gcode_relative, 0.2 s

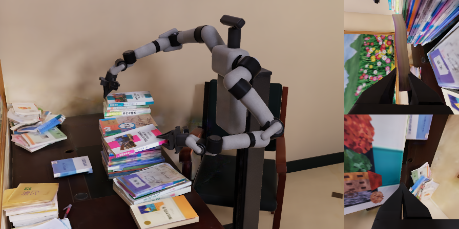R 535 -383 309, 35 -5 -93, 94 1 35, 0. L 414 165 264, 72 -68 -14, -12 8 -99, 22. Camera 922 1696 967, -33 -88 -34, -94 35 0

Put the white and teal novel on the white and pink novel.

T1 G91 G1 X-8.9 Y-0.4 Z0.1 A-0.1 B0.8 C-0.1 S0.0
T2 G91 G1 X0.4 Y18.3 Z-10.2 A0.4 B0.9 C1.6 S0.0
